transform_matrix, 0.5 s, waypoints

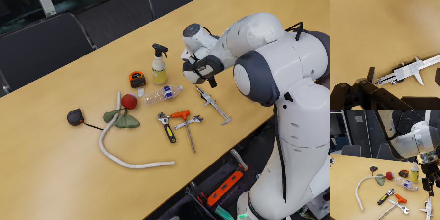R 533 -212 122, -13 -35 -93, -94 33 0, 89. Camera 36 390 1057, 44 -30 -85, -57 -82 0
matrix: -0.306 -0.944 -0.126 0.533 -0.876 0.331 -0.351 -0.212 0.373 0.003 -0.928 0.122; gripper: 0.089

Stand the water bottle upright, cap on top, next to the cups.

matrix: -0.203 -0.979 0.029 0.624 -0.965 0.205 0.166 -0.133 -0.168 0.006 -0.986 0.111; gripper: 0.088
